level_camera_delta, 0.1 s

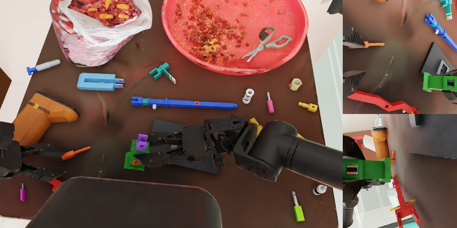R -82 707 249, -97 25 -5, -1 -21 -98, 34. L -309 774 240, 64 75 18, 32 -5 -94, 45. Camera 819, 0 89 45, 100 0 0

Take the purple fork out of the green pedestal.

R500500500500500500488 L514505493501507484501
